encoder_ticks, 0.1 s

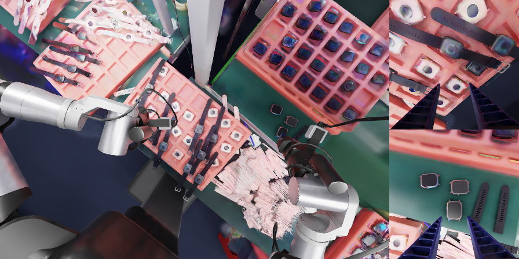R joints -54 -40 30 -84 -45 78 -69, 547 -188 151, 49 13 -86, 26 -97 1, 46. L joints -53 82 -67 -132 69 73 70, 239 262 102, 1 0 -100, -75 -66 0, 50. Camera 369 115 801, -3 -2 -100, 63 -78 -1
1434,1591,2387,1088,1534,2932,1268,46,1445,2977,1281,546,2835,2881,2849,50

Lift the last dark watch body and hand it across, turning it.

1434,1591,2387,1088,1534,2932,1268,46,1436,2965,1263,503,2805,2895,2938,50
